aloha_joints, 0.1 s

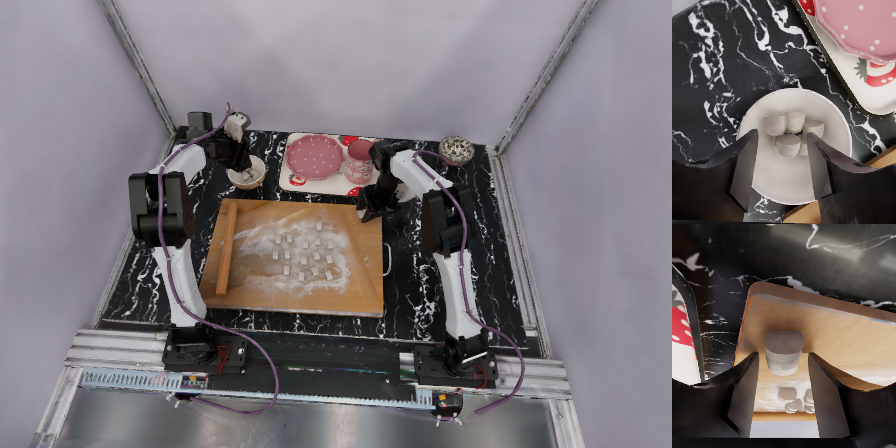R joints 21 139 116 -69 -8 93, 412 -80 34, -6 13 -99, -95 -31 2, 45. L joints 5 124 94 -18 30 27, 547 296 93, 64 -43 -64, -54 -84 2, 45. Camera -162 1 934, 51 0 -86, 4 -100 2
[0.096, 2.158, 1.645, -0.310, 0.516, 0.463, 0.52, 0.374, 2.419, 2.031, -1.208, -0.141, 1.623, 0.51]

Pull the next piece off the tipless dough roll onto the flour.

[0.065, 2.075, 1.659, -0.402, 0.525, 0.463, 0.51, 0.349, 2.409, 2.062, -1.248, -0.141, 1.592, 0.51]
